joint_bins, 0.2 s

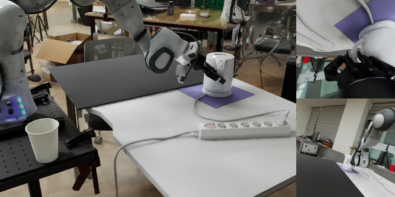R joints 12 63 -26 -94 28 202 10, 791 -224 74, 69 -44 -57, 54 84 0, 40. Camera -125 -1071 525, 49 77 -41, 84 -54 0

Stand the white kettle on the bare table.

127 129 129 129 128 128 128 115
